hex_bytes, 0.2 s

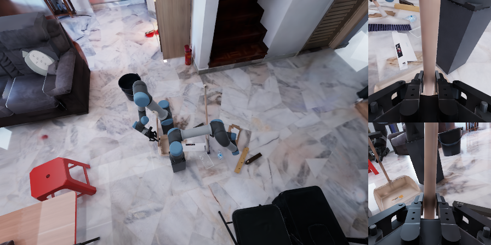R 272 1698 882, -91 24 33, 39 27 88, 18. L -282 1664 770, 75 58 -31, -33 -7 -94, 17. Camera 1918, 0 86 51, 100 0 0

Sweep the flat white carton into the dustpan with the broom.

8117BB888800800800FFF800800800800800800FFF
